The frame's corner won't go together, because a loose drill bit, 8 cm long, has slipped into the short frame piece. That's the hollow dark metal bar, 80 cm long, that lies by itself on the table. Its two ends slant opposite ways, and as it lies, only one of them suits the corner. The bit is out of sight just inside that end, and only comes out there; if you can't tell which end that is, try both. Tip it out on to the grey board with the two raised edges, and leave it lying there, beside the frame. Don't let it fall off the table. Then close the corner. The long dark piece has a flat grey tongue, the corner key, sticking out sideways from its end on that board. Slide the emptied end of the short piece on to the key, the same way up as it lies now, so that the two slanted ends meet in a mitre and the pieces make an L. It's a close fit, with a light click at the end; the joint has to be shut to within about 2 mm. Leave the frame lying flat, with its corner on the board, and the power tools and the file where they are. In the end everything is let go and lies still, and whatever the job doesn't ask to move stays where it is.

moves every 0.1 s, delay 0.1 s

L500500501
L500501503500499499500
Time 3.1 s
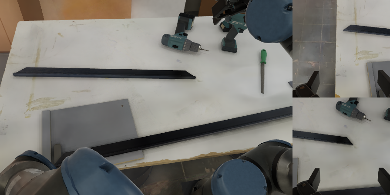C552 R564589389493589546599499517087 L383589357492589545599500517087

L500502506499497497500
L500502510499496496500
L500502513499495495500
L500504517499494494500
L500506520498492493500
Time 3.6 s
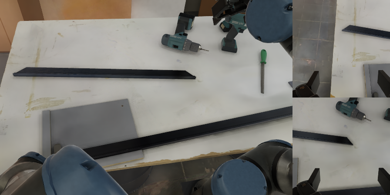C552 R564589389493589546599499517087 L384591362496590543597492525087

L501508524497491492500
L503509527497489491500
L505511531496488491500
L508514534496488491500
L510517536495487491500
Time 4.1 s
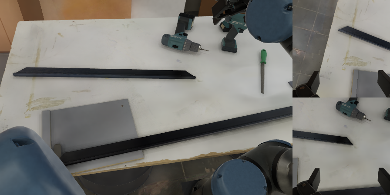C552 R564589389493589546599499517087 L386595374501593537590483540087

L513519538495486490500
L516521541494485491500
L520525544493485491500
L524528545493484492500
L528531545493484493500
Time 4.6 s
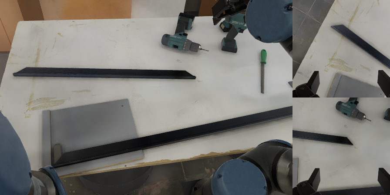C552 R564589389493589546599499517087 L394606392507596528574476562087

L532534544493484494500
L536537544492483494500
L540540543492483495500
L544542541492483496500
L548544538492483497500
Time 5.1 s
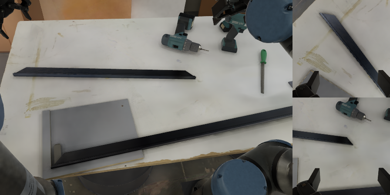C552 R564589389493589546599499517087 L412624411509598518553480582087

L550545535492483498500
L552547532493484499500
L553548528493484500500
L554548524494485500500
L554547520494485501500
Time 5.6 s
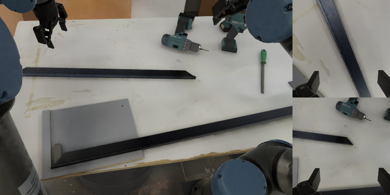C552 R564589389493589546599499517087 L438647425507599508527491596087

L553546516495486501500
L551544512495487502500
L548542509496488502500
L545539506497489502500
L540536504498490502500
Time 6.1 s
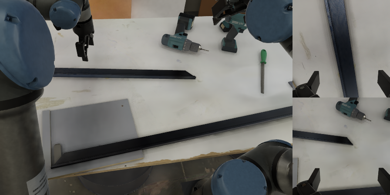C552 R564589389493589546599499517087 L459665429503600502509497600087

L535531502498492502500
L530527501498493502500
L524521500498494501500
L518516500499496501500
L511509500
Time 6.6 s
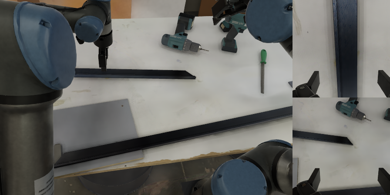C552 R564589389493589546599499517087 L471677429500600499498501600087

L505504501
hold
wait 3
L501513501
L501536501
L501545500
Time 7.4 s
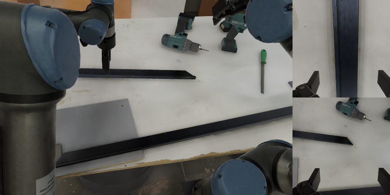C552 R564589389493589546599499517087 L473685430500600500497500600087

L500529499
L500509499
hold
hold
hold
L500500499500499500460
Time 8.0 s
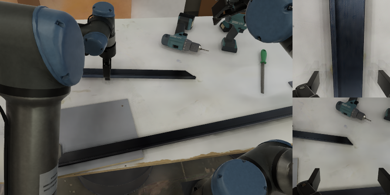C552 R564589389493589546599499517087 L473690429500600500497500600087

L500500500500499500460
L501500500500499500460
L501499501500500500460
L500500500500500500460
L500500500500500500460
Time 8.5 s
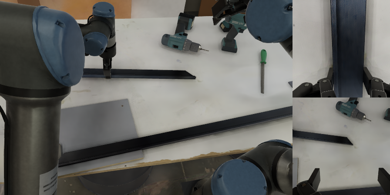C552 R564589389493589546599499517087 L473690429500600500497500600045

L500500500500500500460
L500500500500500500460
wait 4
L494493504500503500490
L489485507500506500490
L478474515500512500490
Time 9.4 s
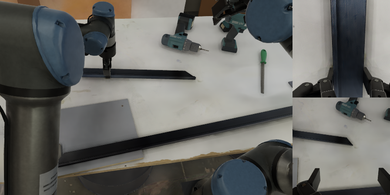C552 R564589389493589546599499517087 L471688430500600499500501600045

L471467520501516500490
L463464525501520500490
L460465525501522500490
L459466527500523500490
L458466527500523500490
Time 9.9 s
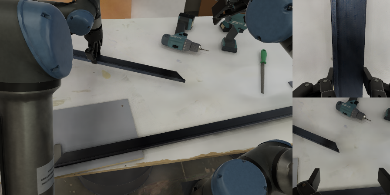C552 R564589389493589546599499517087 L454672442500600500534500594045

L462469525500522500490
L465474522500522500490
L475482516500522500490
L482487512500523500490
L492495505500523500490
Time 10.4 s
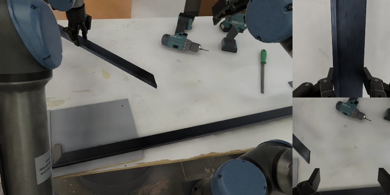C552 R564589389493589546599499517087 L442663450500600500562500578045

L496497502500523500490
L499500500500522500490
L500500500500522500490
L500500500500522500490
L500500500500523500490
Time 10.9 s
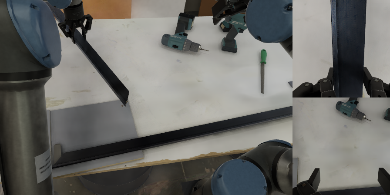C552 R564589389493589546599499517087 L441662451500600500586500551045

L500500500500521500490
L500500500500519500490
L500500501500514500490
L500500501500510500490
L500500501500505500490
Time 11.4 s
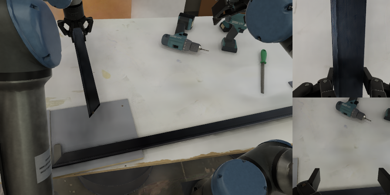C552 R564589389493589546599499517087 L441662451500600500596500526045

hold
hold
hold
hold
L500500500503500500490
L500500500506500501490
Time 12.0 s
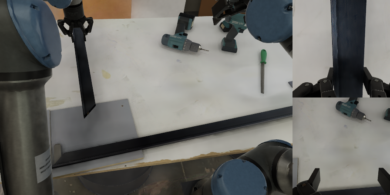C552 R564589389493589546599499517087 L441663451500600501597500525045

L500499499511500502490
L500497500514500504490
L501491499516500504490
L501485500517500505490
L501472500516500504490
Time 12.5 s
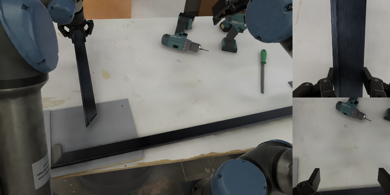C552 R564589389493589546599499517087 L441661451495598521597499525045

L501463500514500504490
L500461500511500503490
L500467499509500503490
L500475501507500502490
L500478503506500501490
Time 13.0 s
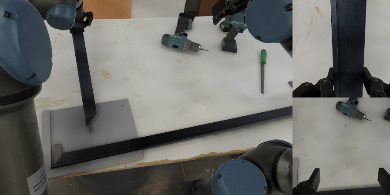C552 R564589389493589546599499517087 L441647451491592538597500524045

L498480507506500501490
L497480509506500501490
L496479512505500502490
L496476513505500501490
L496475513505500501490
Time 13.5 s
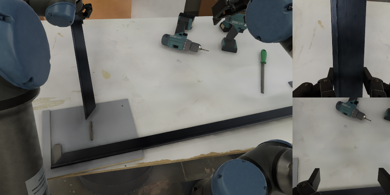C552 R564589389493589546599499517087 L440639455489589545597500524045

L497476511504500501490
L497476510504500501490
L498479507
L499487504
L499492502
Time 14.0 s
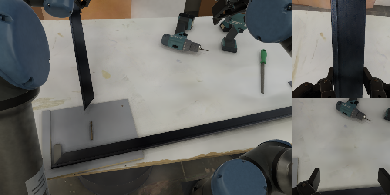C552 R564589389493589546599499517087 L439631459488587548597500524045

L499497500
L500497500
L500497500
L500497500
L500498500
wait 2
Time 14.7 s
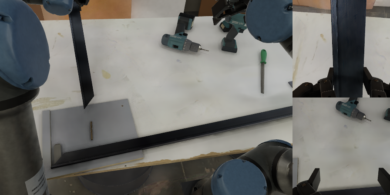C552 R564589389493589546599499517087 L439630460488587549597499524045

hold
L480533496492500499490
L440603479473500496490
L445597480475500496490
L435619461469500491490
L451593461475500490490
L458577466479500492490
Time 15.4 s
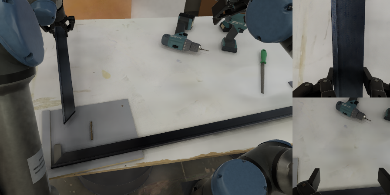C552 R564589389493589546599499517087 L413673448497599511597500524045

L491522490494500498490
L501502500
L501502499
L501502499
L501502499
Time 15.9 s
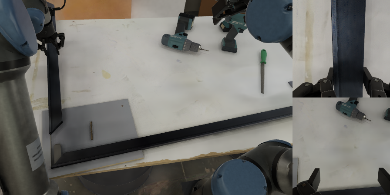C552 R564589389493589546599499517087 L411678445499600506597500524045

L501502500
L500502500
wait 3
R497501502
R488506507500497500500
R474513514501494500500
R459522520501490500500
